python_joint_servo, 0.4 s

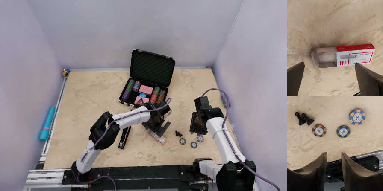R joints 3 65 54 -66 5 20, 186 -295 126, 21 -7 -97, -30 -96 1, 24. L joints -57 128 102 -52 3 -18, 231 -83 34, 7 -22 -97, -64 -76 13, 84. Camera -147 -5 1000, 55 -2 -83, -3 -100 1
right.servo_j([0.060, 1.135, 0.938, -1.147, 0.079, 0.353])
right.gripper.move(0.024)
left.servo_j([-0.987, 2.233, 1.785, -0.901, 0.056, -0.309])
left.gripper.move(0.084)

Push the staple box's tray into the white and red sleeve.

right.gripper.move(0.025)
left.servo_j([-1.000, 2.259, 1.778, -0.866, 0.050, -0.329])
left.gripper.move(0.085)
